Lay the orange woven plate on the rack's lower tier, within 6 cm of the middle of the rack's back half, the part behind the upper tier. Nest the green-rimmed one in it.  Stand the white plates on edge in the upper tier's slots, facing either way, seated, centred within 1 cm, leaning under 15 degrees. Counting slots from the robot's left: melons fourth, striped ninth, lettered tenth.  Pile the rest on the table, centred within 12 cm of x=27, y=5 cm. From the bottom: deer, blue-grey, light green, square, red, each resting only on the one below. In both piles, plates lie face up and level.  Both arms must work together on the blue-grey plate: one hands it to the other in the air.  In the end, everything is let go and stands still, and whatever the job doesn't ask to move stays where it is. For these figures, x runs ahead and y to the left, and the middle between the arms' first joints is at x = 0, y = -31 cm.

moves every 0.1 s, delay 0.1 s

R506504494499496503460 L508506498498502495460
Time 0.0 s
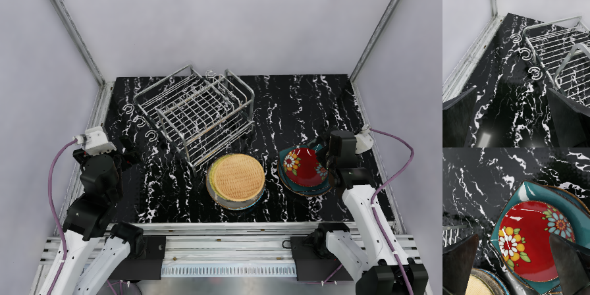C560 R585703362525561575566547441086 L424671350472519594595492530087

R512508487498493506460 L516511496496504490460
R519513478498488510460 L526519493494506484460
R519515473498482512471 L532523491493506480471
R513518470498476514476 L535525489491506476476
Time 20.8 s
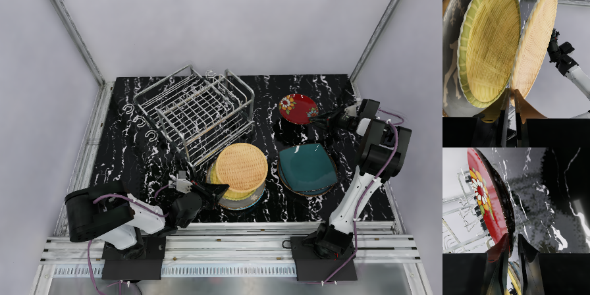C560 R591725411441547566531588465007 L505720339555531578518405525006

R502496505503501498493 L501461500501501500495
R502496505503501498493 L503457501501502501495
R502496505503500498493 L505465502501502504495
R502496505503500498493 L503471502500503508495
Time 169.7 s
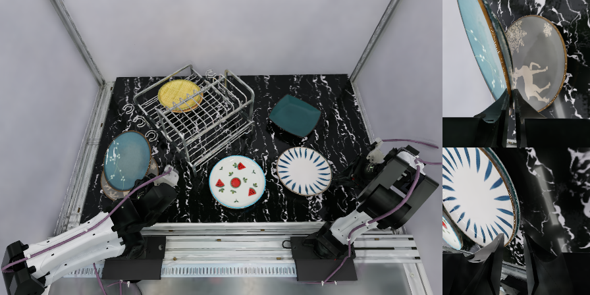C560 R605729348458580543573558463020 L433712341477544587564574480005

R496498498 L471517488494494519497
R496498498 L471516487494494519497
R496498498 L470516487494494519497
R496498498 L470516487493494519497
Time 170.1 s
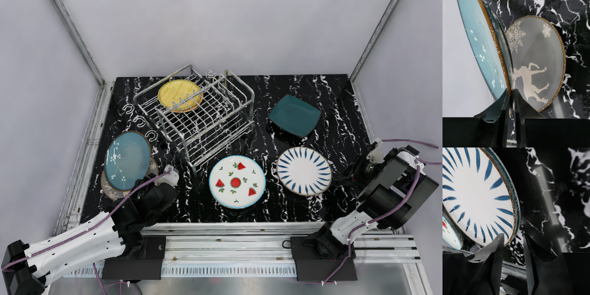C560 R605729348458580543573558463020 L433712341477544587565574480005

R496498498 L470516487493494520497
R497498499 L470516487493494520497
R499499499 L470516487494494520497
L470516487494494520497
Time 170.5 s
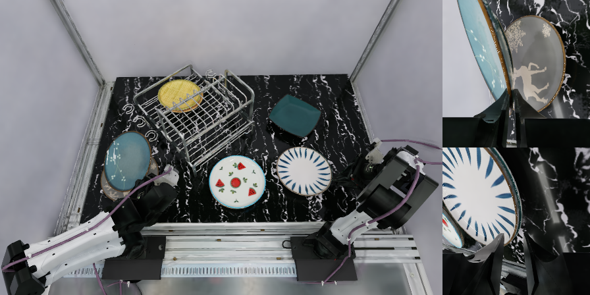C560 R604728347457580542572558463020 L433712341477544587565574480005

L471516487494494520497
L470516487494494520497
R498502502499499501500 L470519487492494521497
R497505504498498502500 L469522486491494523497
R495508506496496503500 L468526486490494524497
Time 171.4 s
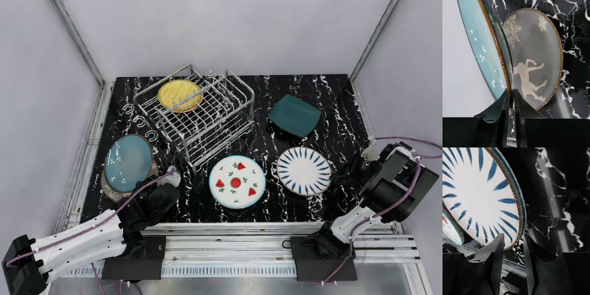C560 R601731350451580536572560465020 L433717341474547584560576477005

R496509502496498503500 L466522484490494523497
R496509501496498503500 L465522484491494523497
R495509502496498503500 L465521484490495524497
R497508501497499503500 L465522483490495525497
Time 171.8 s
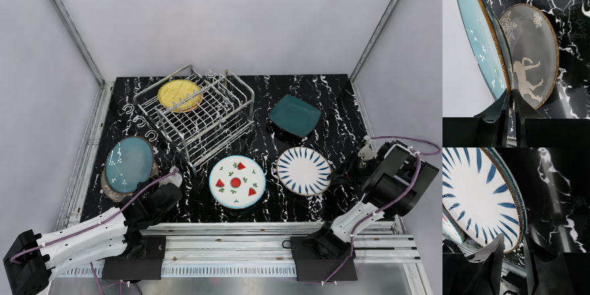C560 R600733350449580533572560465020 L433719341472548583559577475005

R498505500 L464521482490495525497
R500504500 L464518482490495524497
R500503500 L464516482491495523497
R500503500 L464513482492495522497
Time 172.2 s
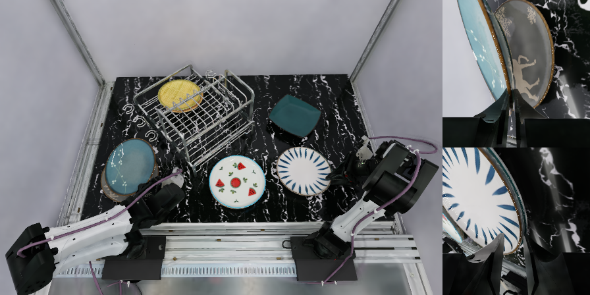C560 R600734350448579531572561465020 L433722341471551581557578472005

R500503500 L464512482493495522497
R500503500 L463512482493495522497
R500503500 L463512482493495522497
R500503500 L463512482493495522497
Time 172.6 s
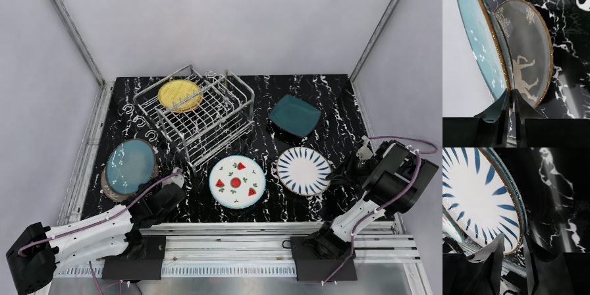C560 R600734351448579531571561465020 L433722341471550581557577472005

R499503499 L463511482493495522497
R499502499 L463511482493495522497
L462512481493495522497
L462512481493495522497
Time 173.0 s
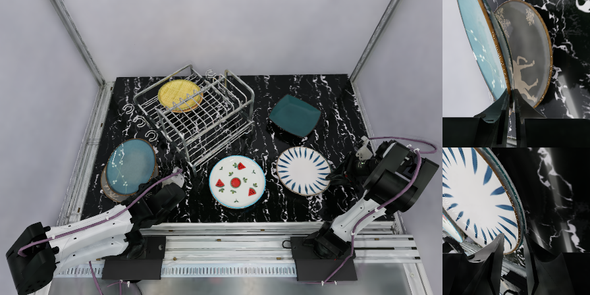C560 R600734350447579531571561465020 L433722341471550581557577473005

L462512482493495522497
L463511482493495523497
L463511482493495523497
L463511482492496523497
L463510482493496522497
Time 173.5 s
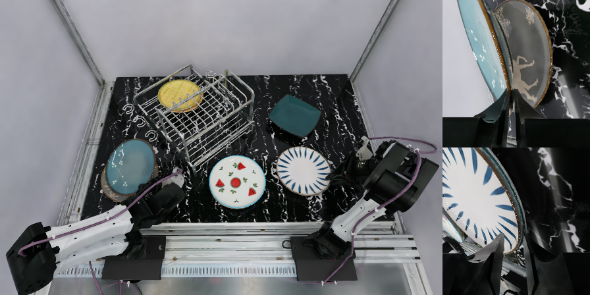C560 R600734350447579531571561465020 L433723341471550581557577473005

L463510482493496522497
L463511481492496523497
L463511481492496523497
L463512481492496524497
L463511481492496523497
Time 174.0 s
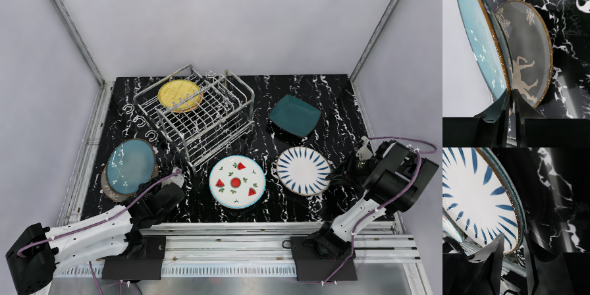C560 R600734350447579531571561465020 L433722341471550581558577473005

L463511481492496523497
L463511481492496523497
L463511481492496523497
L463511481492496523497
L464510482493496522497
L468505485494496520497
L474498490497496517497
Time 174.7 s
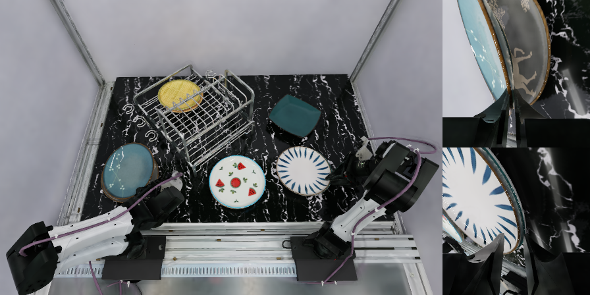C560 R600734350447579531571561465020 L429727338467553578551580468005

L479493493499496514497
L481493494499497513497
L481492494500497513497
L481492494500497512497
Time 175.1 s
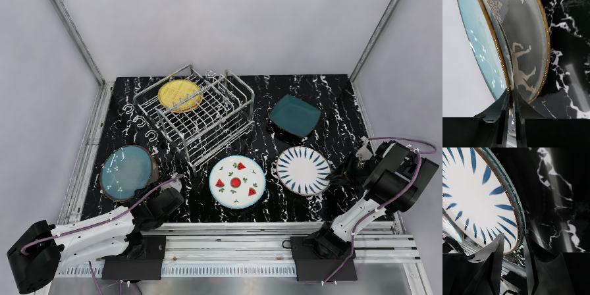C560 R600734350447579531571561465020 L428727338466553578551580468005

L481492494500497512497
R500500500500500500479 L481494494499496513497
R500500500500500500479 L482496495498496515497
R500500500500500500487 L482498495497496516497
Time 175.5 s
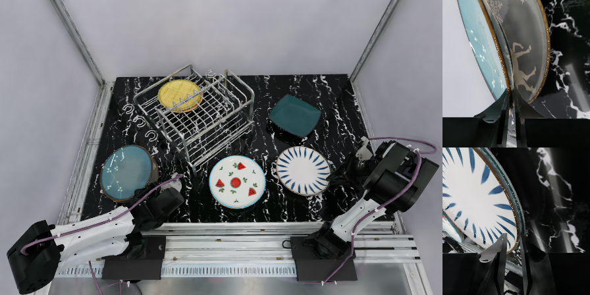C560 R600735350447579530571561465006 L428727338465553577550580467005

L484498496497496515497
R503494500502501498500 L485495497500496512497
R505490500504502497500 L486492498501497510497
R509488498504504496500 L486490498502497509497
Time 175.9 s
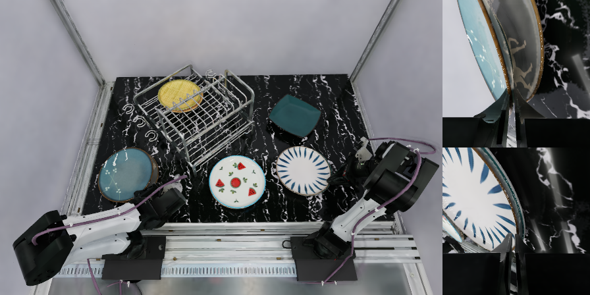C560 R599735350447579530571561464000 L427730337462554575545582464005

R514485498505506495500 L486490497502497509497
R514486500505505495500 L485490496501497510497
R514489498504505496500 L485490496501497510497
R511492498503505497500 L485490496501497510497
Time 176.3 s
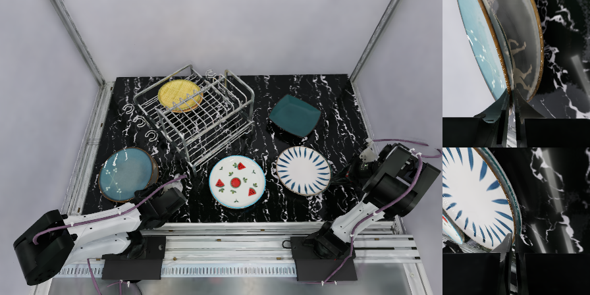C560 R602733349450580535571560463000 L428730338462554575546582464005

R512492497502505497500 L485490496501497510497
R511492498503505497500 L485490496501497510497
R511493499502504497500 L485490496501497510497
R511495499502504498500 L485490496501497510497
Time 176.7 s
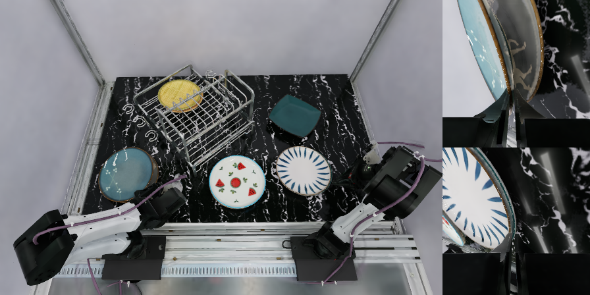C560 R604733348452580537569560460000 L428730338462554575546582464005

R512496499501504498500 L485490496501497510497
R510496499501504498500 L485490496501497510497
R508496500501502498500 L485490496501497510497
R506496501 L486490496501498509497
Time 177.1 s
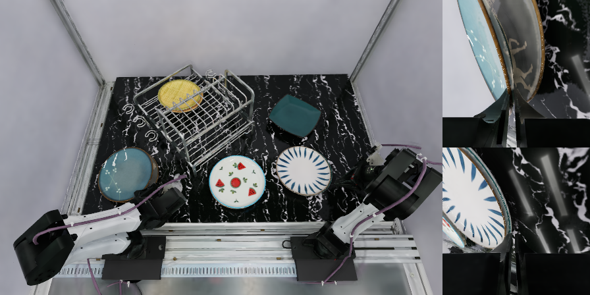C560 R606733347453580538568560457000 L427730337461554575545582465005

R505496501 L488491497501498508497
R505496501 L489492497501498508497
R505496501 L488492497500498508497
R505496501 L489492497500498508497
R505496501 L489492497501498508497
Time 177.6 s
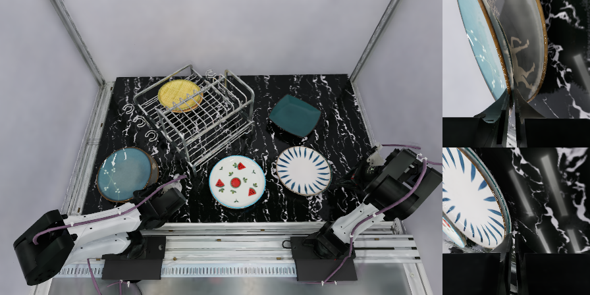C560 R606733347453580538567560457000 L427729337460553575545582465005

R505496501 L489493497500499508497
R504496501 L489492497500499508497
R504496502 L490492497500499508497
R503496502 L489493497500499508497
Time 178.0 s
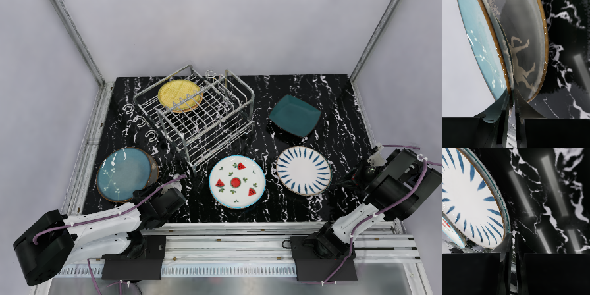C560 R606733347453580539567560457000 L427729337460553575545583466005

R503496502 L489493497500499508497
R503496502 L489492497500499508497
R503496502 L489493497500499508497
R503496502 L489493497500499508497
R503496502 L489493497500499508497
R503497502 L489493496500499508497
R502498501 L489493496500499508497
L490494497500499508497
L491494497500499507497
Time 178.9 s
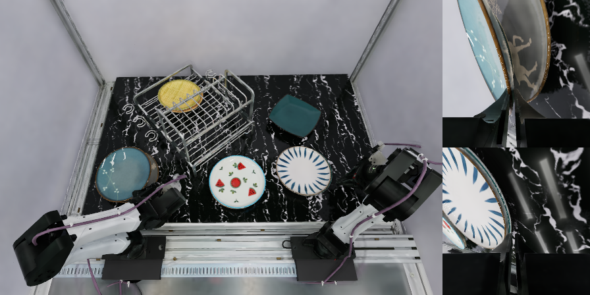C560 R607732347455580540568560458000 L426729337459552575544583466005

L492495497500499507497
L492495497500499506497
L493495497500499506497
L493495498500499506497
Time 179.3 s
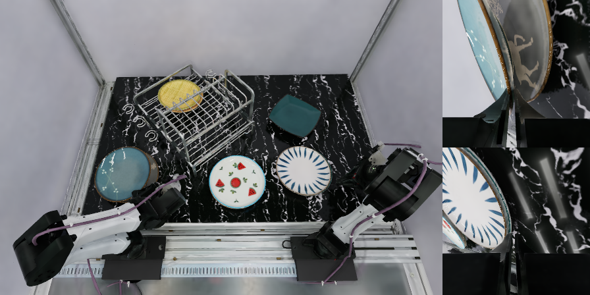C560 R607732347454580539568560457000 L426729337458552575543584466005

L493495498500499506497
R497501501500499500520 L497498500499499506497
R494501503500497500520 L502500502498499506497
R491500505500495500518 L505504504498497507497
R489501506500494500500 L510505507499496505497
R487501507500493500500 L512504509501495503497
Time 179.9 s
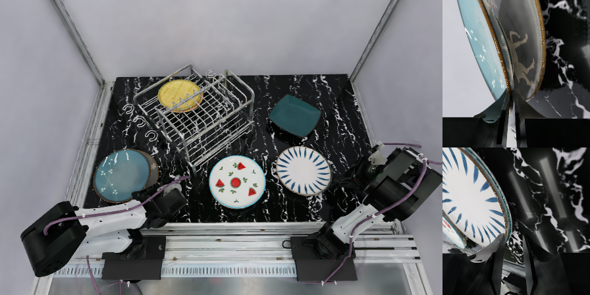C560 R606732348454580539569560459019 L426731337453553571538584462005

R488501506500494500500 L510504508502494501497
R491501504500495500500 L506500506503495500497
R495501503 L504500504503495501497
R497501502 L502502502502495502497
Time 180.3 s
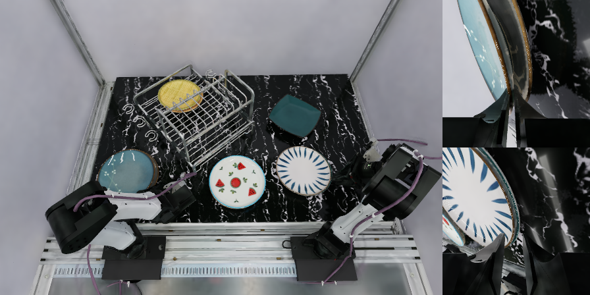C560 R604731349452580537571560462019 L429734339450552569539585464005

R497502501 L501503502500494503497
R496502501 L501505501499494503497
R496502500 L501505501499494501497
R496502500 L500504499499495501497
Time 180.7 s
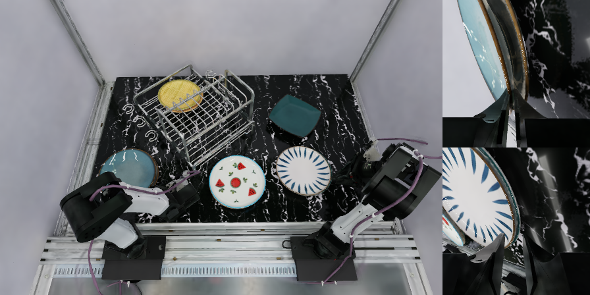C560 R604731350452580537571560463019 L430735341445550567537586466005

R496502500 L499503497499496500497
R496502500 L498502496498497500497
R496502500 L497502495498498500497
R497502500 L497502495498498500497
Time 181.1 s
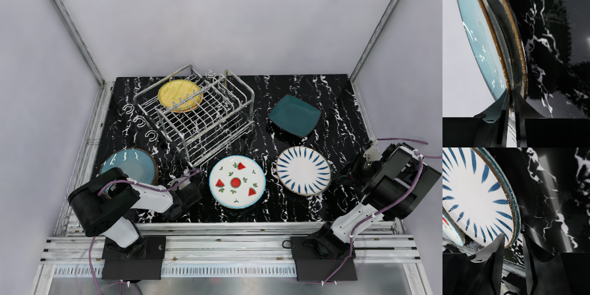C560 R603731350452580537571560463019 L430735341444549567538587467005

R498502500 L497502495497498500497
R499502499 L497502495497498500497
R499502499 L497502495497498500497
R499502499 L497502495497498500497
R499502500 L497502495497498500497
R499502499 L497502495497498500497
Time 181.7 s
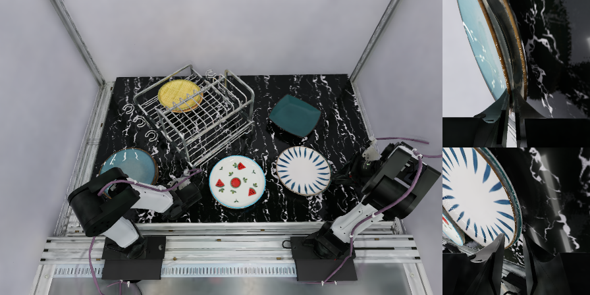C560 R603731350452580536571560463019 L430735341444549567538587468005

R499502499 L498502495
R499502499 L498503495
R499502499 L497503495497499501497
R499502499 L497503495497500501497
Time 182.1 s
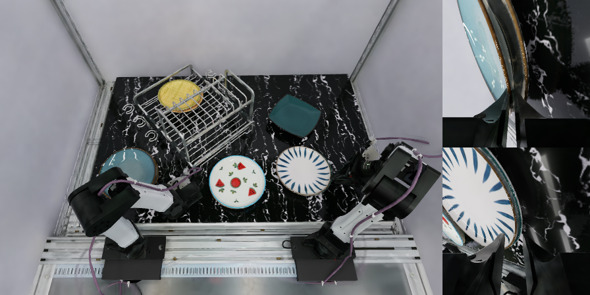C560 R603731350452580536571560463019 L431735341444549566539587469005

R499502499 L497503495497500501497
R499502499 L497503495497500501497
R499502499 L497503495497500501497
R499502499 L497503495497500501497
R499502499 L497503495497500501497
R500502499 L497503495497500501497
R500502499 L497503495497500501497
R500502499 L497503496497500501497
L498503496497500501497
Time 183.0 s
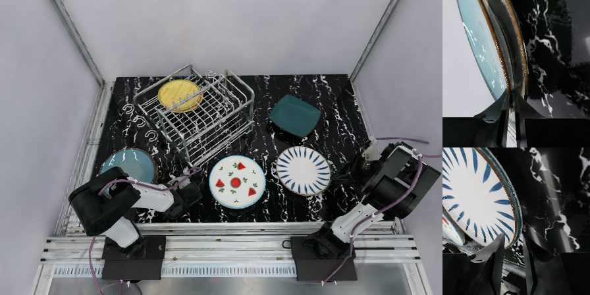C560 R603731350452580536571560463019 L430735341443549566539587469005

L498503497
L498503497
L499502497
L499502497
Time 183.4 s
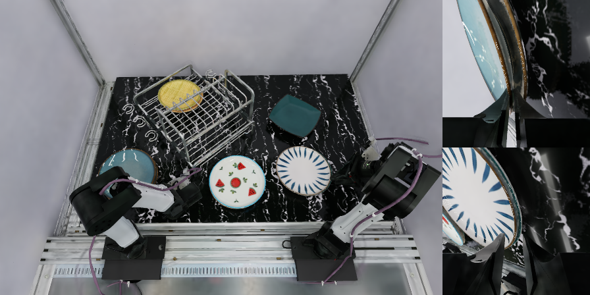C560 R603732350452580536571560463019 L430735341443549566539587469005

L499502497
L499502498
L500502498
R498502501499500501500 L500503498498501500517
R497504503498499501500 L500504498498501499517
R495507503497498502500 L500504497497501499515
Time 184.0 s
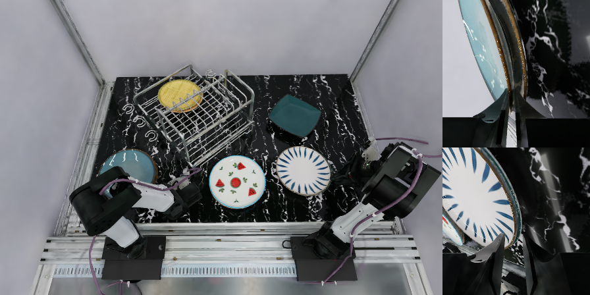C560 R603732350451580535571560463019 L429734341442548566537588469019

R494508504497497503500 L502508497497501497500
R494507505497497502500 L506506493496501497500
R496506506498497502500 L509503489497501497500
R497505507499497501500 L513498484496500497500
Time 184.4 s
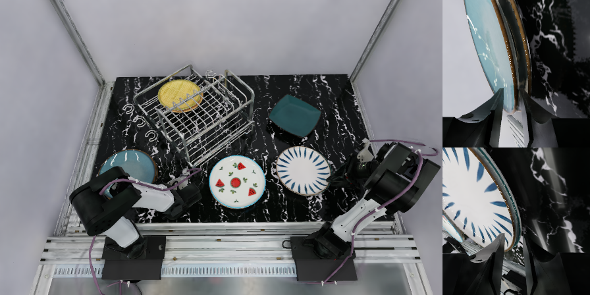C560 R600736349446579529570561463019 L429734340441547566536588469020

R498504507499498501500 L518495482497500496500
R498504506 L516488482497498495500
R498503506 L510485482496497496500
R499503505 L504485483494496497500
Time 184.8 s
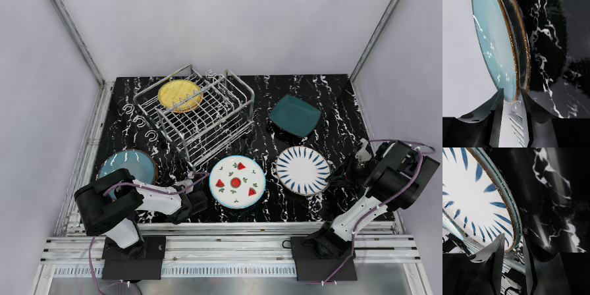C560 R599736349445579528569562462019 L435729337444546569536588470020

R499503505 L501486486494496497500
R499503505 L501488488494497497500
R499503505 L500491490494498497500
R499503505 L501493491494498497500
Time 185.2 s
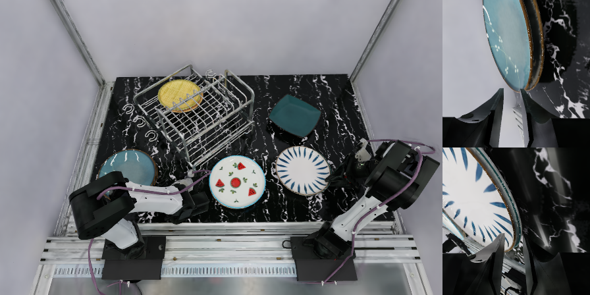C560 R599736349445579528569562462019 L435723336442546568536589471020

R499503505 L502495492494498496500
R499503505 L504496493495499496500
R499503505 L504497493495499496500
R499503505 L504497493495499496500
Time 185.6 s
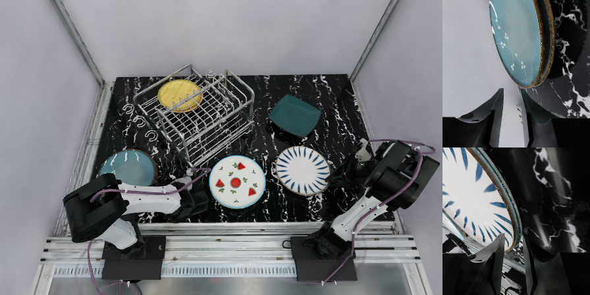C560 R599736349445579528569562462019 L434720335442546567535589471020

R499503505 L504500494495499496500
R499503505 L504503494495499495500
R499503505 L504505494495499495500
R499503505 L504506494495499495500
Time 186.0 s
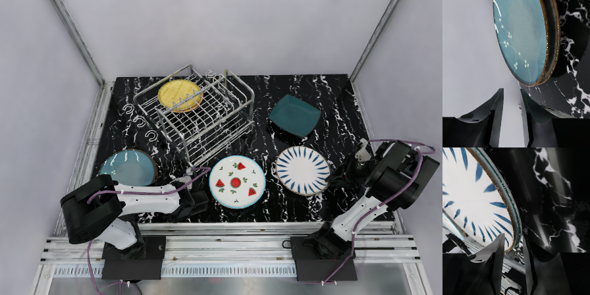C560 R599736349445579528569562462019 L434718335442545567535589471020

R499503505 L504506494495499495500
R499503505 L504507494495499495500
R499503505 L504507495495499495500
R499503505 L505507495495499496500
R499503505 L505507494495499496500
R499503505 L504507494495499496500
R499503505 L504507495495499496500
R499503505 L504507495494499496500
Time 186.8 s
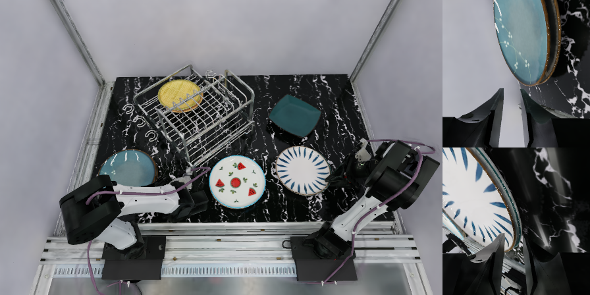C560 R599736349445579528569562462019 L434718335442545568535589471020

R499503505 L505507495495499495500
R499503505 L505507495495499496500
R499503505 L505507495495499496500
R499503505 L505507495495499495500
R499503505 L505507495495499495500
R499503505 L504507495495499496500
R499503505 L505507495494499496500
R499503505 L505507495495499496500
R499503505 L504507495495499496500
R499503505 L504507495495499496500
R499503505 L504507495494499496500
R499503505 L505507495495499496500
R499503505 L505507495495499496500
R501504504500500500491 L512508494494504495500
R502504502500501500491 L518508494493509495500
R502504502500501500492 L527508493492516494500
R502502503 L533508493491521494500
R501502503 L537510492490524494500
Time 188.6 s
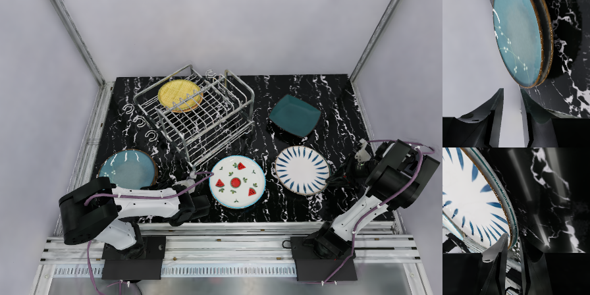C560 R599736349445579527569561462010 L440717335452547574533588466020

R501501503 L538511492489526495500
R501501503 L538512491489527497500
R501501503 L538513490489528498500
R501502503 L538513489489529499500
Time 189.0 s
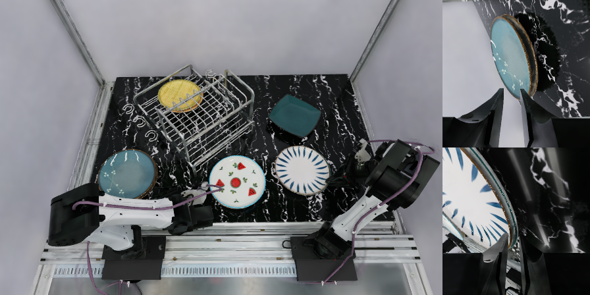C560 R599736349445579527569561462010 L450717333474551582526586455020

R501502503 L539514488489529499500
R501501503 L541513487489530498500
R501502503 L543513486489530498500
R501502503 L544512485490531498500
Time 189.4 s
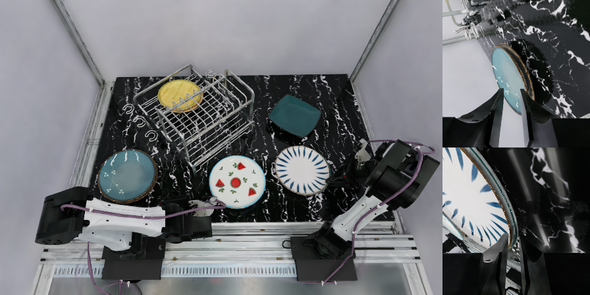C560 R599736349445579527569561462010 L460717331496554584513584447020

R501502503 L546512484490532499500
R501501503 L547511483490533498500
R501501503 L548511482491534498500
R501501503 L550509481491535497500
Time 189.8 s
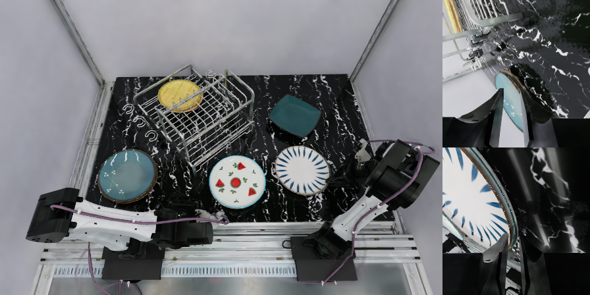C560 R599736349445579527569561462010 L469718329517558580499581442020

R501501503 L551508479492536497500
R501501503 L552507479492536496500
R501501503 L552507478492537496500
R501501503 L550507480492538495500
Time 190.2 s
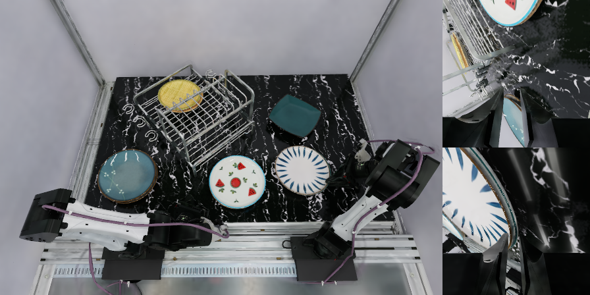C560 R599736349445579527569561462010 L479719325536561570482578441020

R501501503 L549507482493538495500
R501501503 L545507486493535495500
R501501503 L543507490494531495500
R501501502 L540507493494525497500
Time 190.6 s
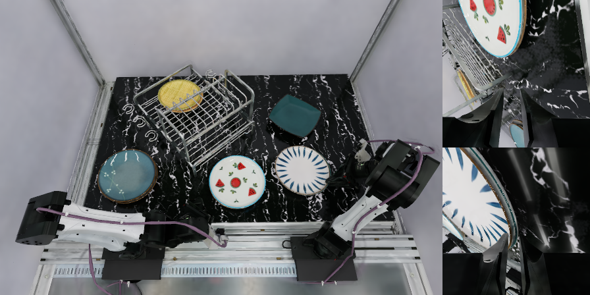C560 R599736349445579527569561462010 L485722324549565558469575442020

R501501503 L537508495495520499500
R501501503 L532505493496516498500
R501501503 L531502494496513497500
R501501503 L532495496496510494500
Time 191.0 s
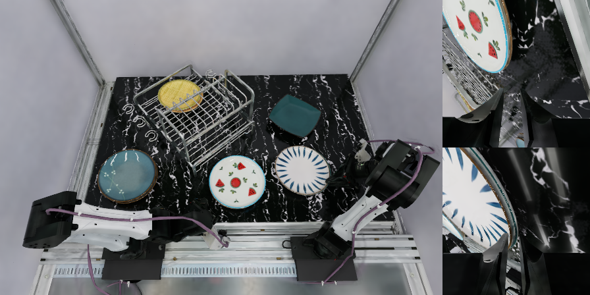C560 R599736349445579527569561462010 L488727325548572551456570443020

R501501503 L534492498497508493500
R501501503 L533492498497507493500
R501501503 L532493498497507493500
R501501503 L531493499497506493500
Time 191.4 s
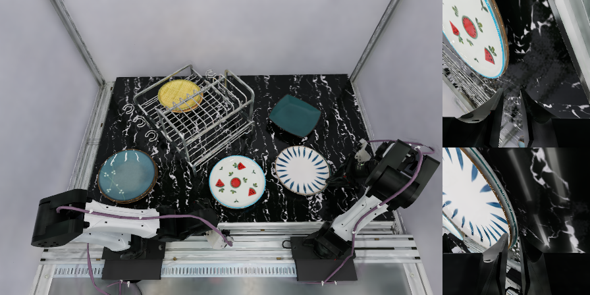C560 R599736349445579527569561462010 L490729326545574550453567443020

R501501502 L531493500497506493500
R501501502 L530492498497507492500
R501501503 L528491497497507491500
R501501503 L527490495497508490500
